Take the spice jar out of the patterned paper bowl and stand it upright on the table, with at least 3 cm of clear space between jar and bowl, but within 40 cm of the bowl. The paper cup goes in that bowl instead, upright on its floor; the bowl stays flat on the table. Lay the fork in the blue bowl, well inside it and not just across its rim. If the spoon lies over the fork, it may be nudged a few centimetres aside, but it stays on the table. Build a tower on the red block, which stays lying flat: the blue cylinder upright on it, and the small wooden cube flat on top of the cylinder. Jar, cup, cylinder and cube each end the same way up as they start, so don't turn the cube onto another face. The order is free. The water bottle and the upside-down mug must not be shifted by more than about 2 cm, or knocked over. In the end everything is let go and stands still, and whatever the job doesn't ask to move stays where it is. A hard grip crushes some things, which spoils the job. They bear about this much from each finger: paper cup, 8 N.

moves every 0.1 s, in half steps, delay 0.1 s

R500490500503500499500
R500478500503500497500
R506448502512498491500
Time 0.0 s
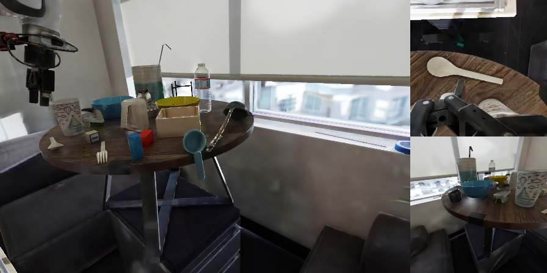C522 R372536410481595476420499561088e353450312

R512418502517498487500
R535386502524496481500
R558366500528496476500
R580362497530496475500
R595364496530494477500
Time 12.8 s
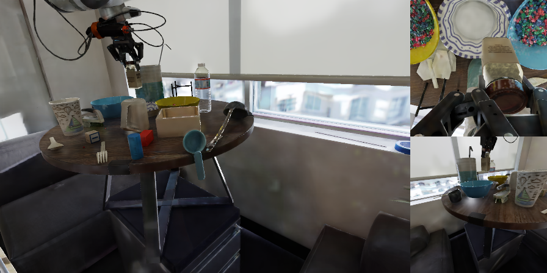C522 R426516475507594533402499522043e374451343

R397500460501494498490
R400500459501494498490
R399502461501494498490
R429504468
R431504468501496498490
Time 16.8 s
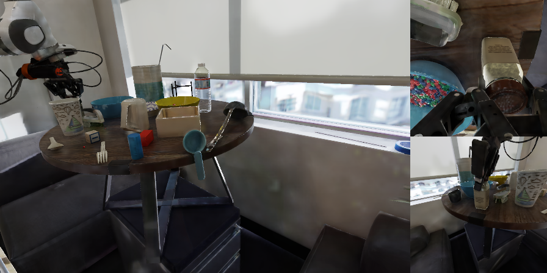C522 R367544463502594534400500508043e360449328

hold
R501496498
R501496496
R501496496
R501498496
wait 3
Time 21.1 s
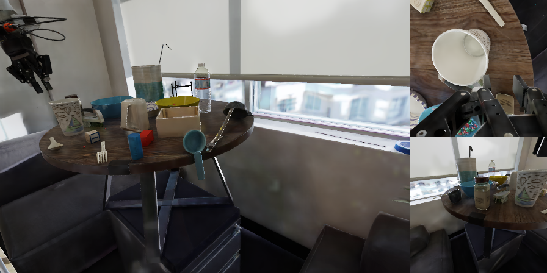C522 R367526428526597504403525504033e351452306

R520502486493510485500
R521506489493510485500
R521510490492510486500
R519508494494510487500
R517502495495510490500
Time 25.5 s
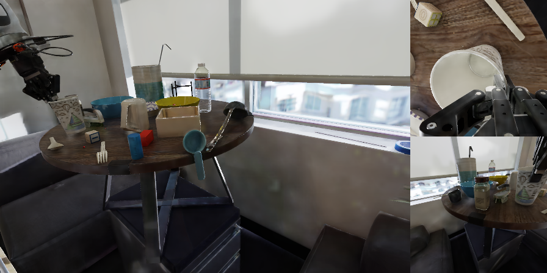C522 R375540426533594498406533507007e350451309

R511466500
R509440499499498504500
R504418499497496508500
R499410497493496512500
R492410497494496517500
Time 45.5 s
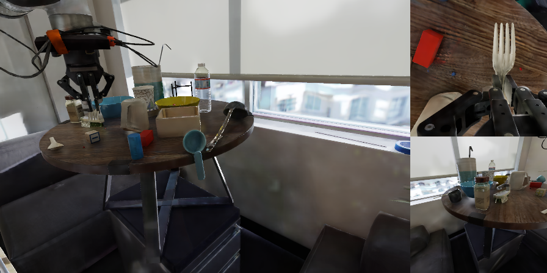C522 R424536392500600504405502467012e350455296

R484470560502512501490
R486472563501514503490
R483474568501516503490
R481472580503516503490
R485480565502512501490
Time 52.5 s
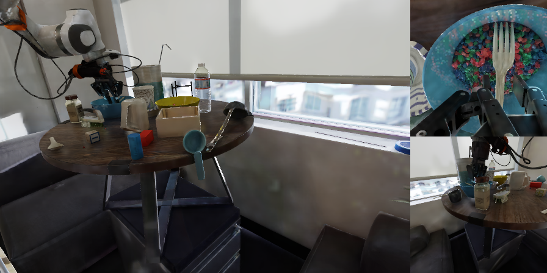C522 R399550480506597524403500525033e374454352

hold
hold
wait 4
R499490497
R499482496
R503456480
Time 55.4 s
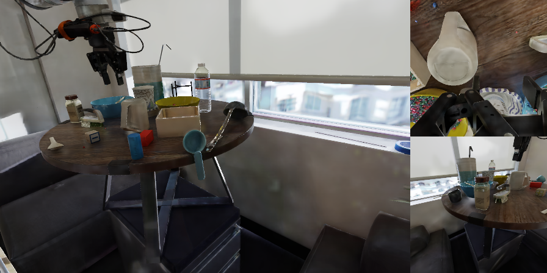C522 R424525432503599513408498540055e361449320

R530506417496504499500
R536508407496504499500
R530506424
R533508421497504497500
R535512415495504496500
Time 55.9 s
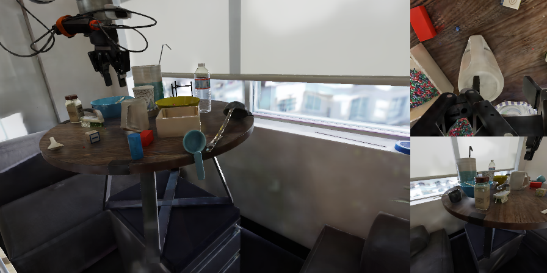C522 R430524418501599511410496544055e358449314

R541514404493504495500
R533514421494502493500
R534516419494502493500
R535518415493504495500
R541522404493504495500
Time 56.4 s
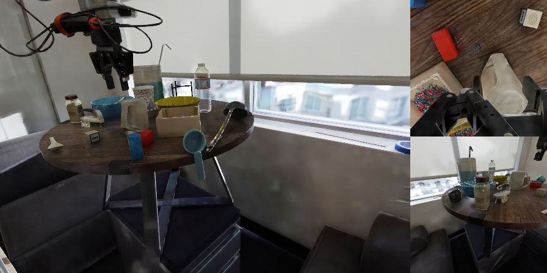C522 R436526407500600509412496547055e356450311

R535518421495502496500
R536522419493502495500
R535526415493504495500
R540532408491504495500
R532526424493502495500
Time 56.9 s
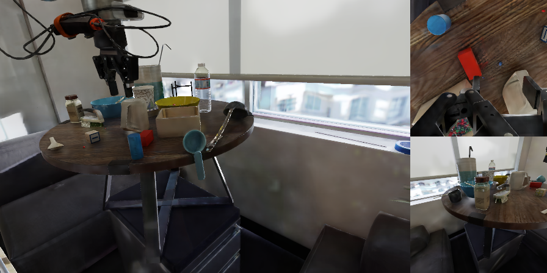C522 R443529394499600507414496551055e355451309

R533528422493502495500
R533528421493502495500
R535530417493502495500
R531526428494502493500
R524530441494502493500
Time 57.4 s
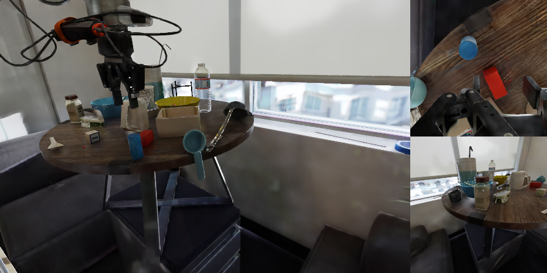C522 R450534380498600504416496554055e355451308

R519532454494500493500
R518534462496500492500
R518534468496500492500
R521530471497500490500
R520528475497498490500
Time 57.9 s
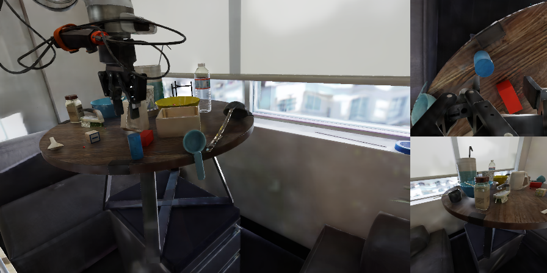C522 R451538374496600502418496557055e355451308

R520528482497498490500
R518528485497498490500
R517530489497498490500
R516528491497498490500
R516522491497498490500
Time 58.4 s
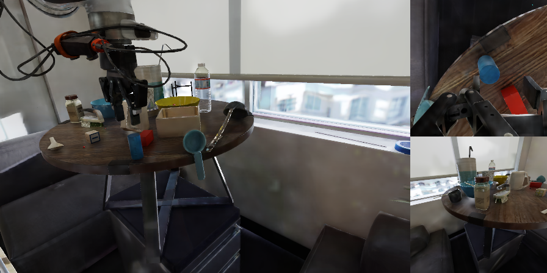C522 R451540373496600501418496557055e355451308

R516518491497498490500
R516514491499498491500
R518512492499498491500
R516512491499498491500
R512510491498498493500
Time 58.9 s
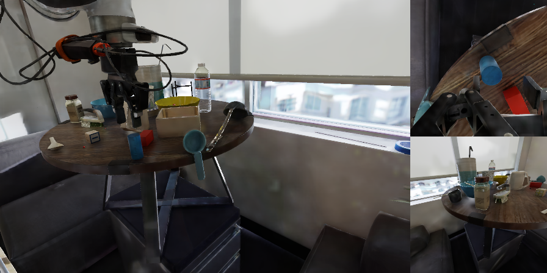C522 R453542372498600501418498557055e355451308

R507506494
R503502497
hold
hold
hold
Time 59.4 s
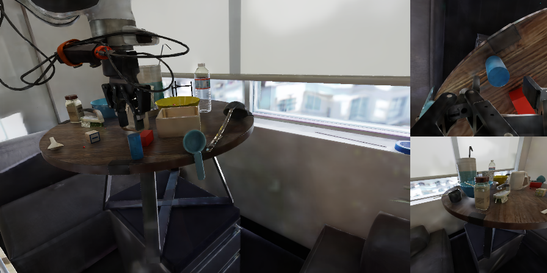C522 R454543371500600500417500556055e355451308

hold
R498506499
R498514499
R498530499
R498544499
R500546500
R500542500
R502534501
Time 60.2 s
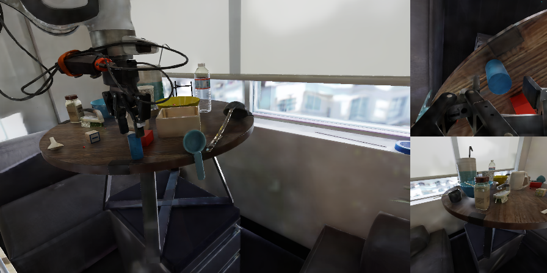C522 R453549371501600501417500556055e355451308

R504526501
R504520501
R506514502
R506510502497500501460
R506508502497500501460
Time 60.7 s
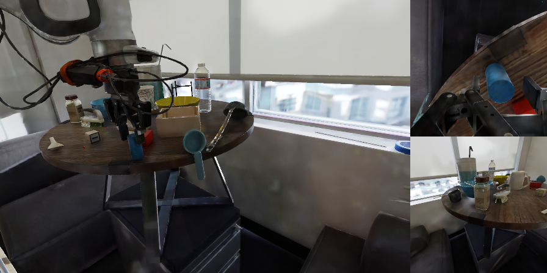C522 R453552371501600501417500556054e356450309

R504506501499500502460
R504506501499500502460
R504504501499500502465
R504504501499500502470
R504504501499500502470
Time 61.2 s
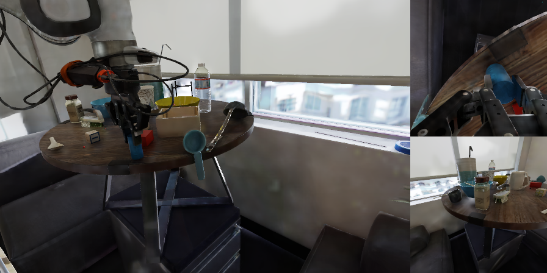C522 R453552371500600501417500556029e356450309

R504504501499500502470
R504504501
R504504501
R502504501
R499504502
R497498501
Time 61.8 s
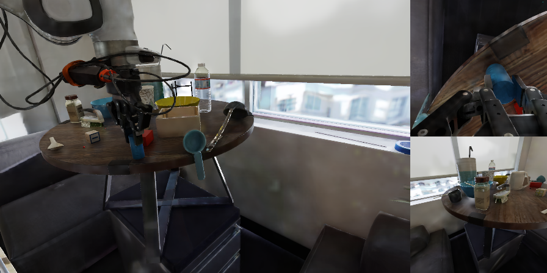C522 R454552371500600500417500556029e357450309

R497490501
R496468501
R496444501
R494422500
R492406499
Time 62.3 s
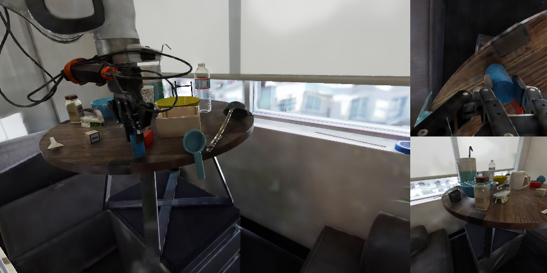C522 R455551371500600500417500556029e357450310

R487414500
R482428502
R478448503
R477464504
R477472504
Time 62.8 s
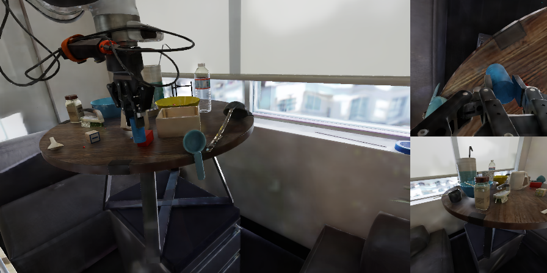C522 R456541371500600500418500557029e356450309

R478474503
R478474503
R478474503
R480476503
R483482505
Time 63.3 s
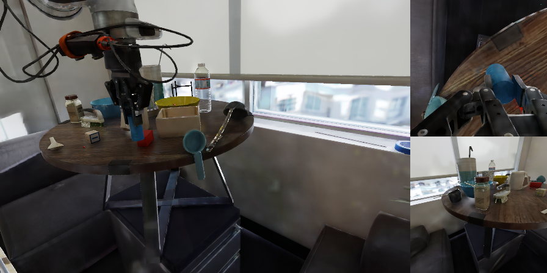C522 R455539371500600499417500556029e355451308

R490490503
R495498502
R499504502
R499508502
R499508502
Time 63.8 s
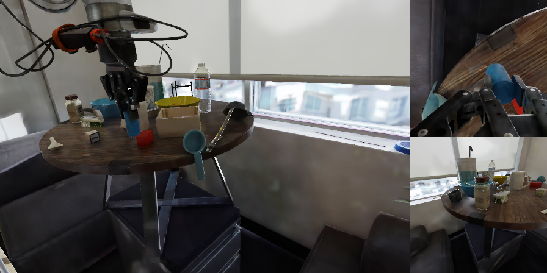C522 R453537371500600501417500556029e354451307

R500508500
R502508501
R502506501
R502504501
hold
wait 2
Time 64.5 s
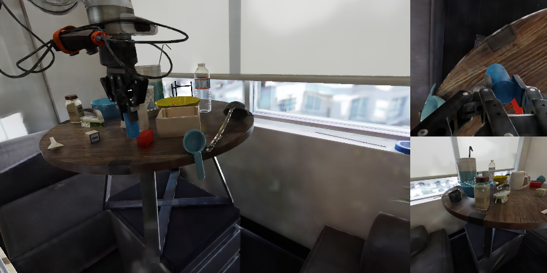C522 R453538371499600500417499556029e354451307

hold
R503498510
R502496518
R501492543
R503488563
R505482585
R509480597
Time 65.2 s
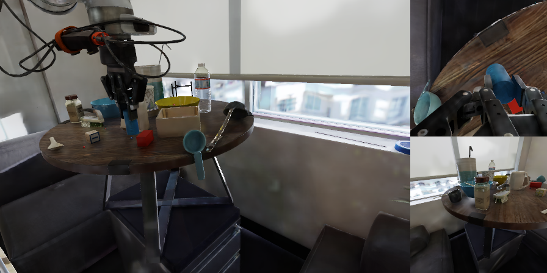C522 R451537378499600501417499556029e356451309

R513480592
R514496584
R514508571
R514514554
R515522535
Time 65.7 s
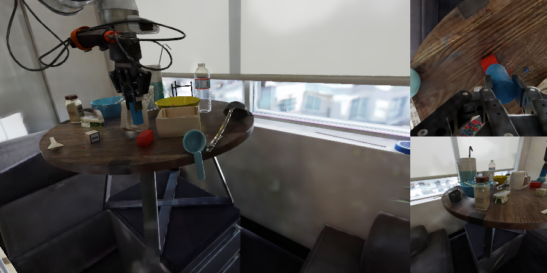C522 R451537392499600500417499556029e361449314

R513524522
R512524513
R509518510
R508518507
R507518505
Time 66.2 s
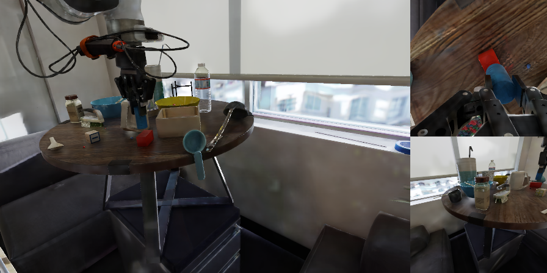C522 R452541394499600500417499556029e364449317

R505520504
R503522503
R504524501
R504518501
R504512501
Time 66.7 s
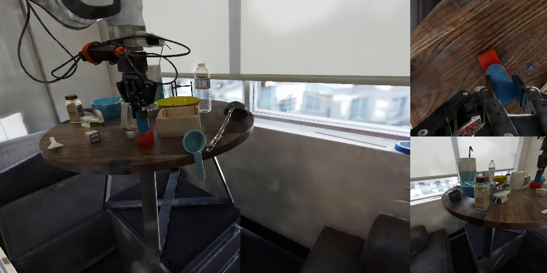C522 R452544394499600500417499556029e364449318

R504508501
R504504501
R502504501
hold
hold
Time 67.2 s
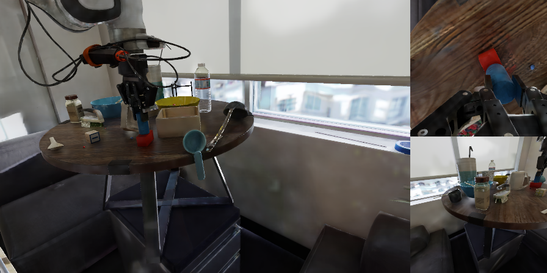C522 R453545395499600500417499556029e365449319

hold
hold
hold
hold
hold
R501500498498500499524
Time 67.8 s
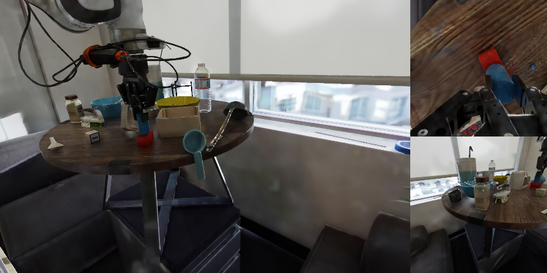C522 R453545395500600500417500556029e365449319

R501500498500500500524
R501500498500500500524
R500500500500500500517
R500498500501500498508
hold
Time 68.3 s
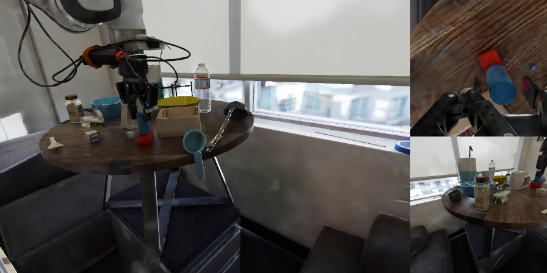C522 R453545395500600500417500557053e364449319

hold
hold
hold
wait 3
R501488498
R501478498
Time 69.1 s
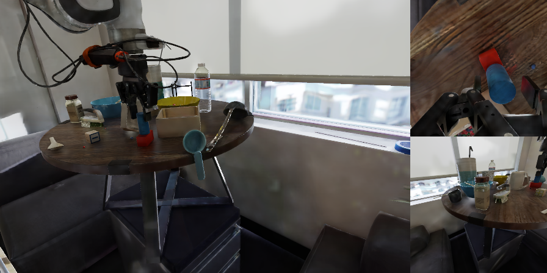C522 R453545395500600501417500556052e364449318

R500448500
R498422499
R471416502
R447420506
R430434511494502504500
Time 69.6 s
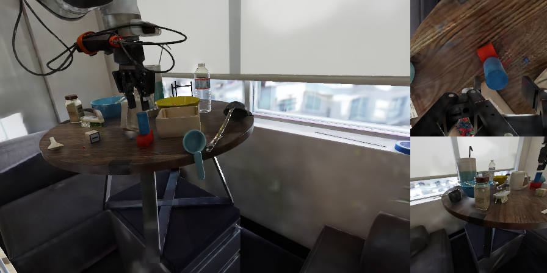C522 R451536395502600502418500557052e361449316

R416456514494504504500
R407472517496504505500
R400486517498504506500
R419496511498502506500
R418508508498502506500
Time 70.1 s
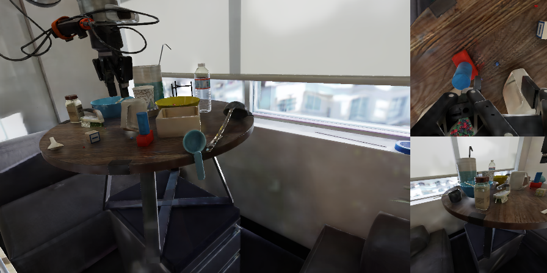C522 R437529399503600501419502558052e354450310

R414518509498504506500
R402526511499504508500
R423520508500502506500
R431532507
R437546509501502504500
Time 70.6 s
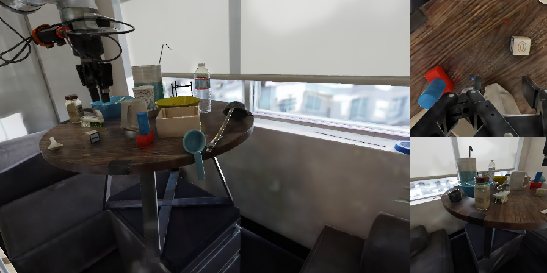C522 R423533401502600499420502559052e350452306

R438556513
R446550514503504503500
R457546512
R469540510
R474536507
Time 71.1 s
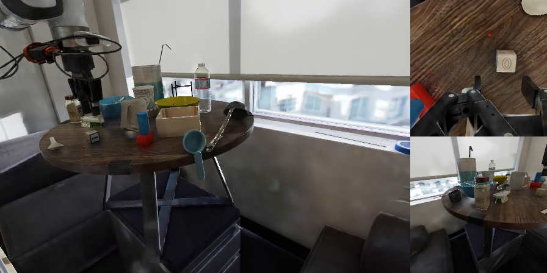C522 R415542402502600499421502561052e348453305

R478530509
R479524510
R479518511
R483510511
R485510512501502503500
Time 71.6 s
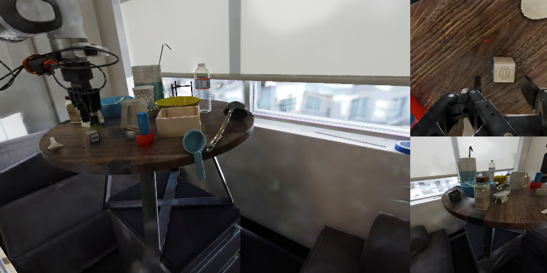C522 R412548402502600499421502561052e348453304

R488512510
R488514510
R490514511
R491510512
R491504512
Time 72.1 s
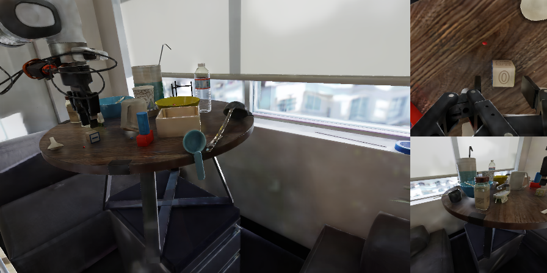C522 R412551402502600499422502562052e348453304

R491502512
R491500512
R491500514
R493500512
R497500509
R499500508
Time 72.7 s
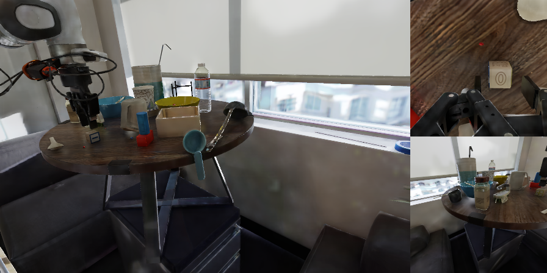C522 R411551402501600500422501562052e348453305

R502498505
R502496505
R503494503
R502496501
hold
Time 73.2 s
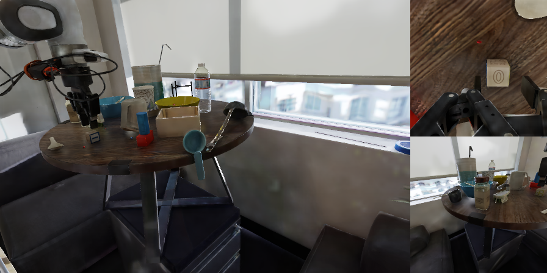C522 R411551403501600500422501562052e349452305

hold
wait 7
R497510497
R497520497
R497534497
R499546497
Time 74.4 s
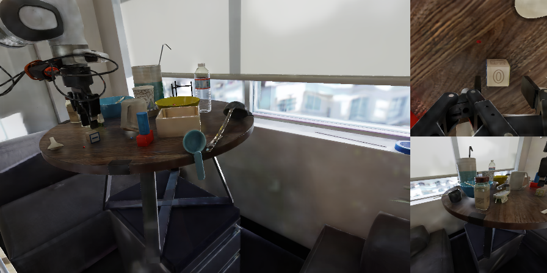C522 R411552403500600500422500562052e349452306

R501546498
R504544501
R503532503
R503524503
R502516505505500498460
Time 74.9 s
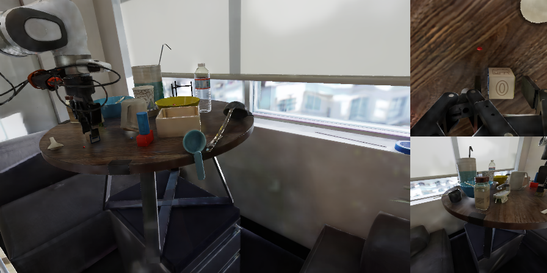C522 R410558403499600498422500562052e351451308

R502512505505500498460
R502510505505500498460
R502510505505500498460
R502510505505500498468
R503510503505500498470
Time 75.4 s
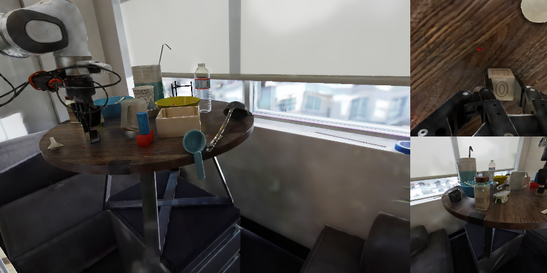C522 R410558403499600498422500562029e351451308

R501510503503500497470
R500510500503500499470
R499510497
R498510495
R498510495
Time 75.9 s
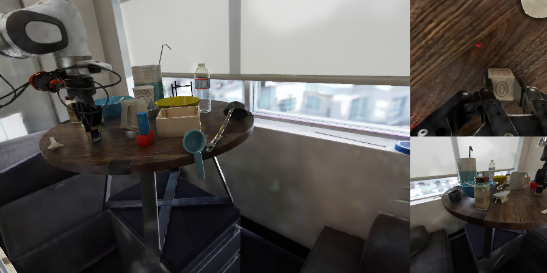C522 R411558404500600500422500562029e351451308

R498510495
R498502495
R498496495
R498474495
R498452495
R498420495
R498392495
R498384495
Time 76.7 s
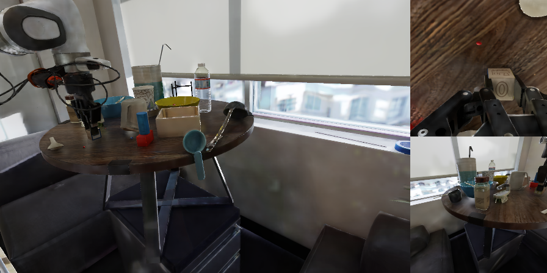C522 R411554404500600501422500562029e350452306

R496388494
R496412492
R496434492
R497458490
R497472490
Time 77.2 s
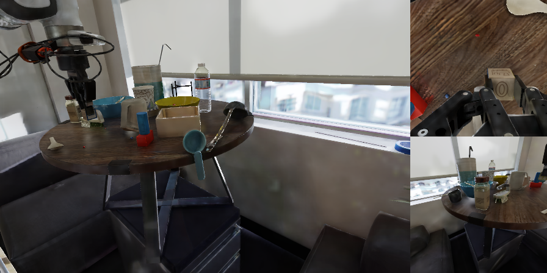C522 R411540404501600502422499562029e347453302

R497478490
R497478490
R496478492
R498480493
R499486496
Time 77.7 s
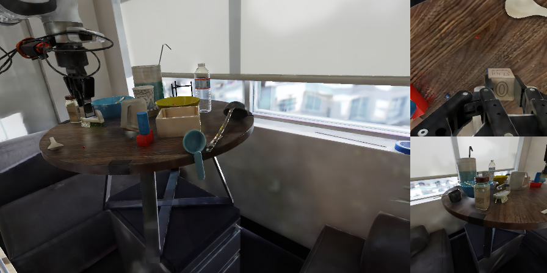C522 R411538404500600501422499562029e347453302

R501494496
hold
R503502497
R503502499
R503502499
R503502499
R503502499
R503502499
R503502499
R503502499
R503502499
R514500497
R523498496501498498490
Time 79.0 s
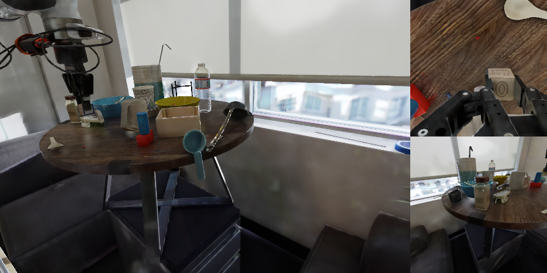C522 R411536403500600500422500562029e347453302

R550490491500496500490
R572482488
R567482492
R575480493500496500490
R579478493
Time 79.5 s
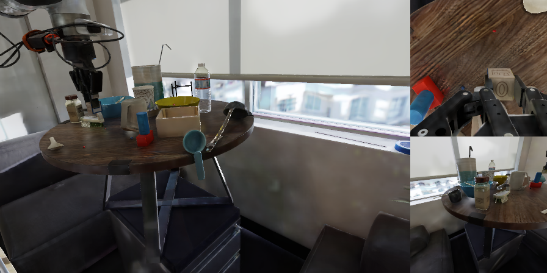C522 R420534400500600501421500561029e349453304

R589474490497494501490
R571480492
R575480493
R579478493497496501490
R591474491
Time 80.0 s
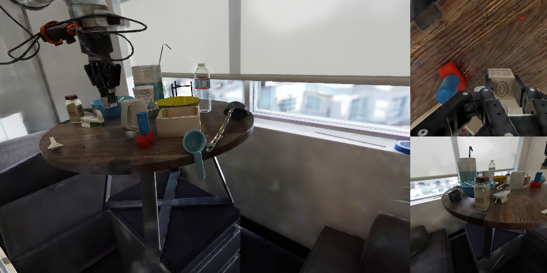C522 R433531398501600501419500559029e353451308

R573480493
R577482492497496501490
R577486494497494501490
R579486493497494501490
R559490496
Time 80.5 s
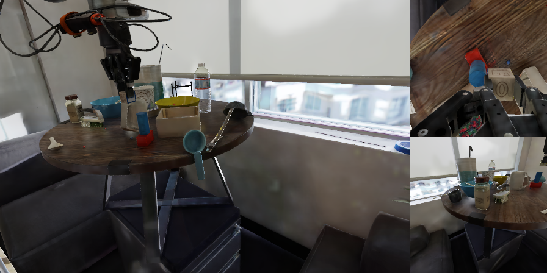C522 R448527395501600501418500557029e359450313

R540510502
R522526504
R513534505
R512532507
R512530507
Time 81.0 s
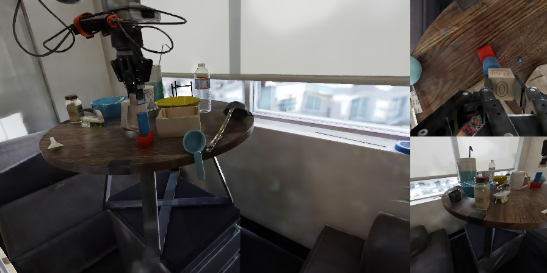C522 R452530394499600499417500556029e362449316

R512528507
R511528504
R509524503
R509524503
R509524503
